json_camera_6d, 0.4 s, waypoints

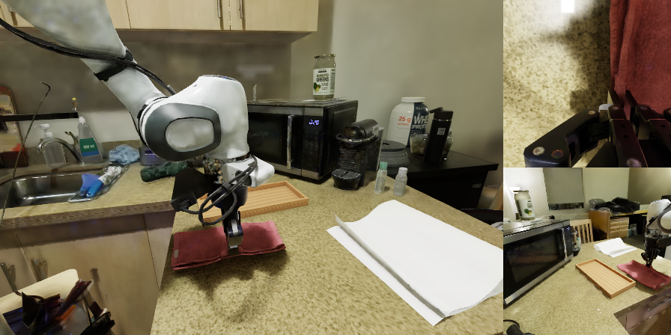R -40 175 506, 3 94 33, -24 -32 92, 9. Camera 375, -3 -94 -33
{"arm": {"position": [-0.040, 0.175, 0.506], "rotation": [-0.971, 0.104, -0.214, -0.236, -0.317, 0.919], "gripper": 0.009}}

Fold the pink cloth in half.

{"arm": {"position": [-0.054, 0.107, 0.559], "rotation": [-0.976, 0.098, -0.193, -0.214, -0.318, 0.924], "gripper": 0.000}}
